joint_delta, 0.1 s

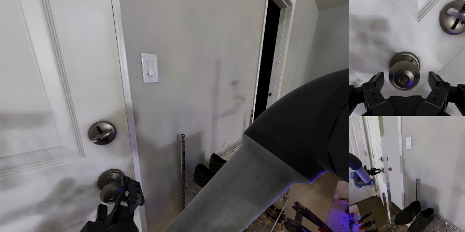R joints -123 -34 86 -232 -156 -45, 455 530 205, 99 -16 0, -11 -70 71, 75. Camera 154 553 466, 79 -55 -26, -58 -81 -4

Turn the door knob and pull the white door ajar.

R504496502502497500510
